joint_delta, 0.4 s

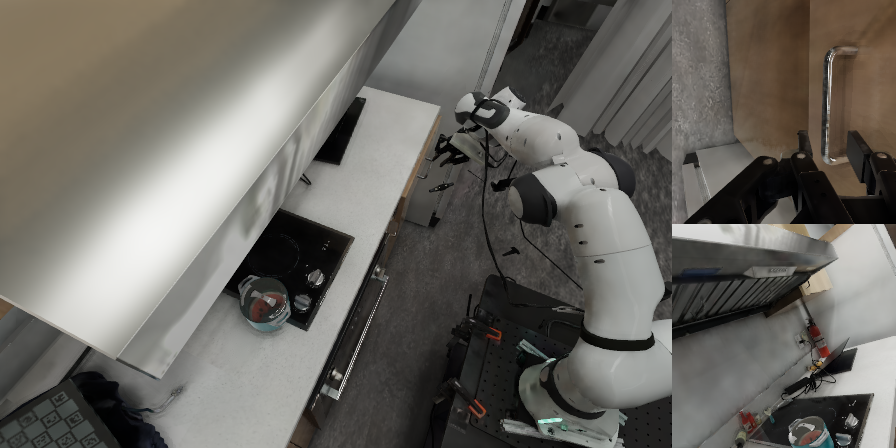R joints -50 62 -17 -64 51 123 2, 466 -646 119, 44 10 -89, 90 1 44, 33. Camera 410 357 1065, 24 -51 -83, -90 -43 0

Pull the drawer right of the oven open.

R490576506599499497525499
